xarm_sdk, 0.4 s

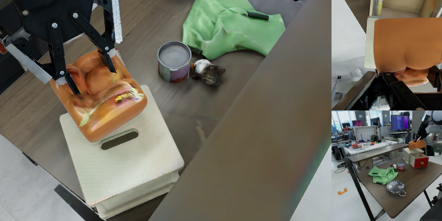R 700 -114 198, 48 -11 -87, 22 98 0, 49. Camera 923 -218 562, -30 33 -89, 74 68 0
arm.set_servo_cartesian([700.1, -114.0, 198.1, -179.7, 29.3, 167.5])
arm.set_gripper_position(479)

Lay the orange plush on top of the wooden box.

arm.set_servo_cartesian([736.3, -129.9, 185.5, -179.9, 42.7, 169.8])
arm.set_gripper_position(102)
